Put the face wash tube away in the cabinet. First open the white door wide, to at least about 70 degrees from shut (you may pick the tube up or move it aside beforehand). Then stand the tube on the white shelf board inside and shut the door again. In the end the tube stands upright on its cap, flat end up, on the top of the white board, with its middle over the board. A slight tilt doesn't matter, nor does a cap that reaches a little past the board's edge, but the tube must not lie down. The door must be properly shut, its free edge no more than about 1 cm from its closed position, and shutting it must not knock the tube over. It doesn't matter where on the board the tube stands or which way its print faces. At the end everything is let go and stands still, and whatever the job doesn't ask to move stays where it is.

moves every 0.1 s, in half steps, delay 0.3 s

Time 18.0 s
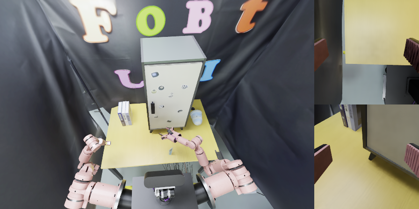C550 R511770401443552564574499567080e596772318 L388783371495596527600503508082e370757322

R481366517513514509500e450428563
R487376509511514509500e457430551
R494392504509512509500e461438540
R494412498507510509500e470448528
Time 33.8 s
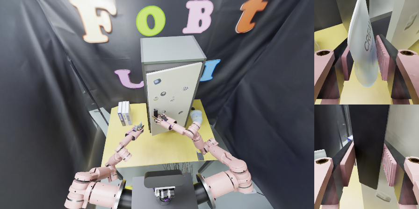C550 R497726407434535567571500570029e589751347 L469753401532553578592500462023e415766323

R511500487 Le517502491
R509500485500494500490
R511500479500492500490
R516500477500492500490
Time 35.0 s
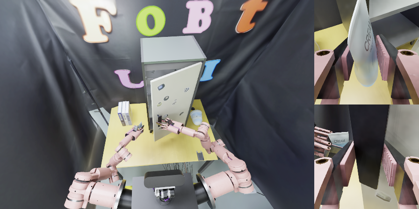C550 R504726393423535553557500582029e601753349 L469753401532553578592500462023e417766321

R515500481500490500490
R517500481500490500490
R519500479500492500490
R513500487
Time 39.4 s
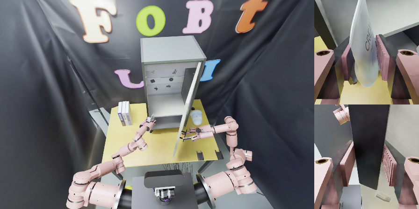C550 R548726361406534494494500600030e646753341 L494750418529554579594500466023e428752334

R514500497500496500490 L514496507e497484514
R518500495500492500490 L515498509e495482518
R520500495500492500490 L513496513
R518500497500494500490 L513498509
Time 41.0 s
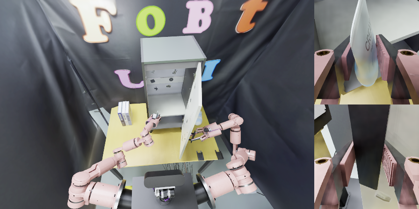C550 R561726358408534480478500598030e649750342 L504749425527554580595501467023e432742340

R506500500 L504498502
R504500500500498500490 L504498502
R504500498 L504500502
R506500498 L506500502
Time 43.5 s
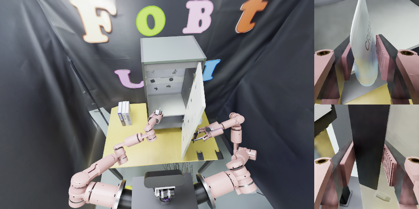C550 R565726358409534476474500597030e650749342 L509748434527554580595500468023e434733344

L505500516
L505500516
L509502523
L505500514
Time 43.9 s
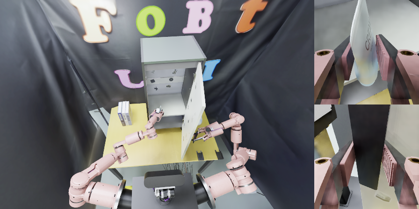C550 R565726358409534476474500597030e650749342 L510749439526554580595501468023e434729345

L507500514
L509502521
L505502516
L505500514
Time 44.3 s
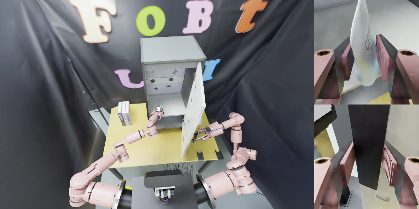C550 R565726358409534476474500597030e650749342 L511749443526554580595501468023e436727345

L505500516
L505500514
L505500510
L505500510
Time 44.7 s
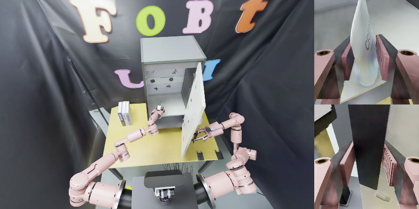C550 R565726358409534476474500597030e650749342 L513750446526554580595501468023e438723345

L503500512
L503500510
L503500508
L503500508
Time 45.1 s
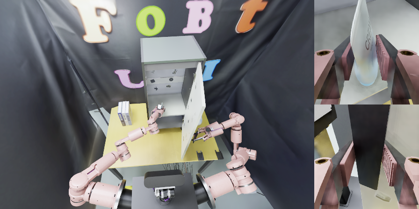C550 R565726358409534476474500597030e650749342 L514750449526554580595501468023e440721345

L504500506
L502502504
L502504504
L502504504
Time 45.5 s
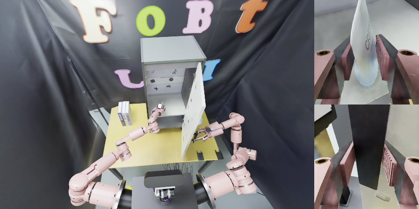C550 R565726358409534476474500597030e650749342 L514750451526554580595501468023e441718345

L502502504
L502502504
L502504502
L502504502
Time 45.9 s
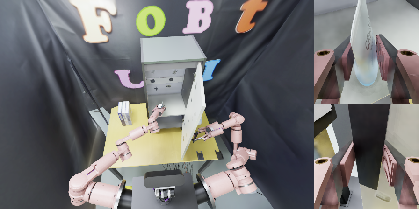C550 R565726358409534476474500597030e650749342 L514751452526554580595501468023e442717345

L502502502
L502502502
L502502504
L502504504
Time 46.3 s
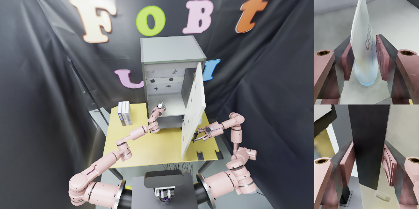C550 R565726358409534476474500597030e650749342 L515752453526554580595500468023e443716344

hold
hold
L500502500
L500506500e492500505
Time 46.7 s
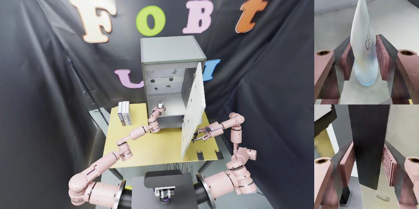C550 R565726358409534476474500597030e650749342 L515752453526554580595500468023e443715344

L500504498e492498505
hold
hold
hold
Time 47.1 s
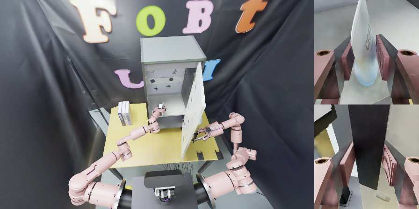C550 R565726358409534476474500597030e650749342 L516753453527554580595499468023e443715344

hold
L500500500500500500540
L500500500500500500540
L500502500500500500538
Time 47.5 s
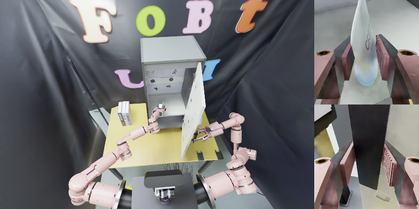C550 R565726358409534476474500597030e650749342 L516753453527554580595500468023e443715345

L500500500500500500519
L500500500500500500505
hold
hold
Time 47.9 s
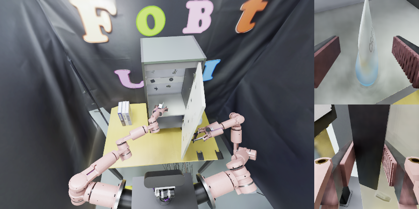C550 R565726358409534476474500597030e650749342 L516753453527554580595500468063e443715345

hold
L497498490
L493494478
L495500486
L495500488
L491496477
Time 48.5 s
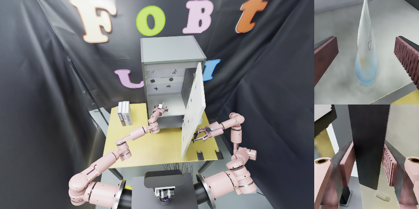C550 R565726358409534476474500597030e650749342 L516752451527554580595499468065e441717345

L495498486
L495498486
L493496480
L497498488
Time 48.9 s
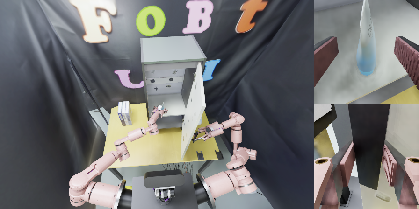C550 R565726358409534476474500597030e650749342 L514751448527554580595499468065e438721346

L497496488
L493492484
L495492486
L495488486
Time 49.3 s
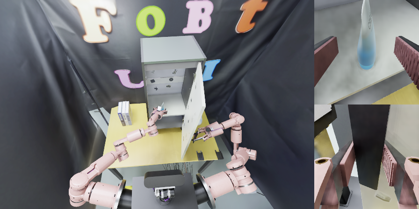C550 R565726358409534476474500597030e650749342 L513750444527554580595499468065e436724346

L495484482
L499490490
L499488492
L495480488
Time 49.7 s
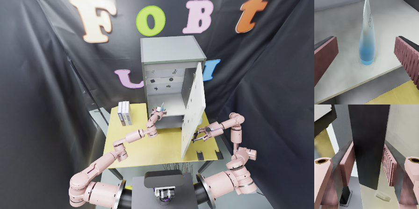C550 R565726358409534476474500597030e650749342 L512748441527553580595500468065e434725347

L497488492e502508496
L496486494e504508494
L495480490
L499488492
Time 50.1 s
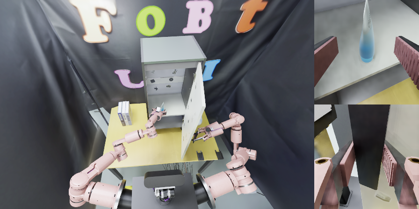C550 R565726358409534476474500597030e650749342 L511745439527553580595500468065e434725347

hold
hold
hold
hold
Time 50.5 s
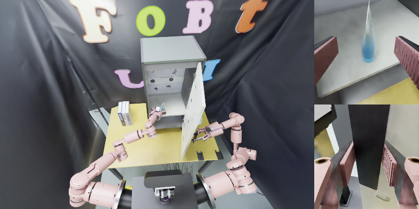C550 R565726358409534476474500597030e650749342 L510742437527553580595500468065e434726346

R496500502 L497500488
R490500501500502500490 L493500478
R490500501500504500490 L490502475
R490500501 L492502475
R484500501500506500490 L492502475
R478500503500508500490 L490500475
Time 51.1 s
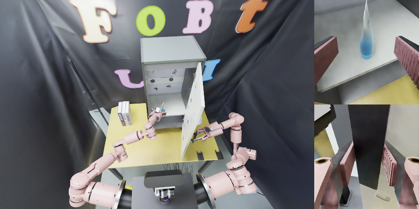C550 R564726358409534477475500597030e650749342 L510742434527553580595500468065e434728346

R478500505502508500490 L490500475
R478500503502508500490 L490502475
R476500504500508500490 L487502477
R474500506500508500490 L485502481
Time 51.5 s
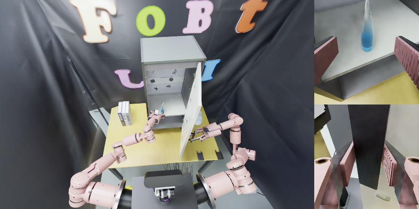C550 R559726358408535482480500598030e649750342 L507742428527553580595500468065e432732345

R474500506500510500490 L483500481500498500500e501522490
R474500504500510500490 L483502481e503522488
R482500503 L493502486
R482500505502506500490 L489502489
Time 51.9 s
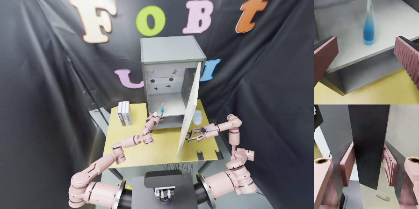C550 R555726359407535487486500599030e648752341 L504742424526553580595500469065e430734345

R477500509502508500490 L481500487
R473500508500508500490 L479500485
R473500508500510500490 L479502485
R484500505502506500490 L487502491e501518490
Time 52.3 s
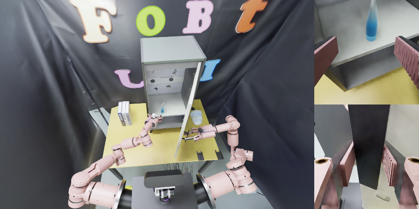C550 R550726360406535492492500600030e646753341 L501742421526553580595500469065e430737343

R484500507500506500490 L487502491e503518488
R477500511500508500490 L481502487
R475502510500510500490 L479500489
R473500510500510500490 L477500488
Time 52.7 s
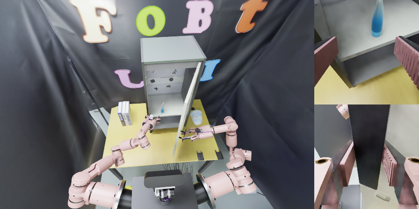C550 R545726362406535498498500600030e644754342 L497742418526553581595501469065e428740342

R484500505 L487500491
R483500509502506500490 L485502491500498500500e503514490
R477500513502510500490 L479500489e501518488
R475500510500510500490 L479502489
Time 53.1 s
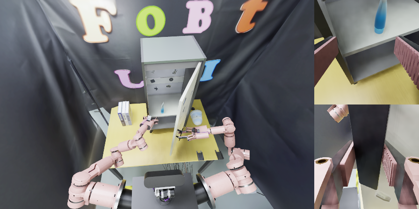C550 R540726364406535504504500600030e642754343 L493742415526553580595500469065e426743341

R475500512500508500490e476506506 L479502487
R484500507e480506505 L487500491
R483498509500506500490 L486502493
R479500515500510500490 L481500489
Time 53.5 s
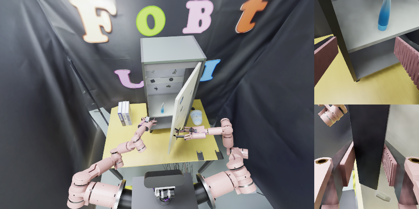C550 R535726366407534510511500599030e639754344 L489742413526553581595500470065e426746340

R477500515502510500490 L477500486e499518488
R475500512500510500490 L477500486e501518486
R484500507 L487502491
R485500511502506500490 L486502493
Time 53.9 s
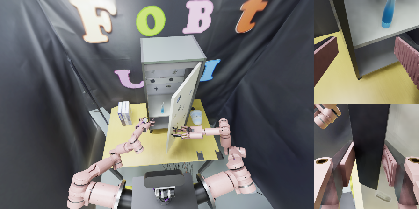C550 R530726368407534516517500599030e635755345 L484742411525553581595501470065e424748339

R479500515500508500490 L481502489
R477498517500510500490 L477500486
R479498517502510500490 L477500486500498500500
R485500509 L486500493e505512488
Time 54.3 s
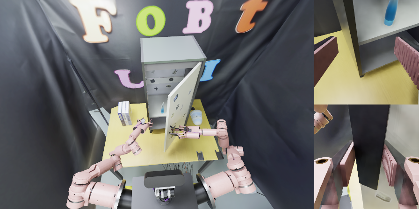C550 R527726371408534521522500598029e632755346 L481742409526553581595500470065e423750338

R485500511500506500490 L486500493e507514486
R481500517500510500490 L481502487
R477498517500508500490 L479502487
R477498517500508500490 L479500487
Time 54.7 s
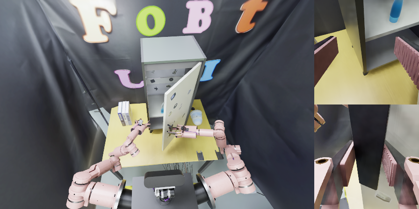C550 R522726374410534527528500596029e627754348 L476742406525553581596501470065e422752336

R485498509500506500490 L484500493
R487498511500506500490 L486502493
R483500519500508500490 L481502489e503512488
R479500519500510500490 L479500487e507514486
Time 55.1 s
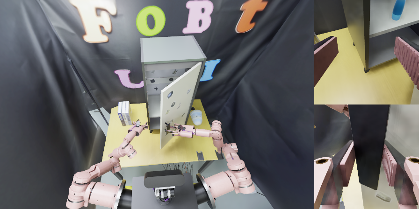C550 R518726377412534532534500594029e622754349 L473742404525553581596500471065e421754335

R479500519500510500490 L479500487
R487500513500506500490 L485500491
R487498511500506500490 L487500491
R483498519500508500490 L481500489
